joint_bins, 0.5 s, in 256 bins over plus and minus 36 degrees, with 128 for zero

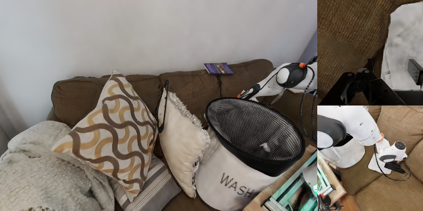R joints -32 82 1 -73 1 156 -58, 547 -337 28, -1 1 -100, -42 91 1, 58. Camera 77 738 857, 69 -46 -56, -52 -85 7

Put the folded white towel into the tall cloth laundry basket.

128 138 128 139 128 127 128 166
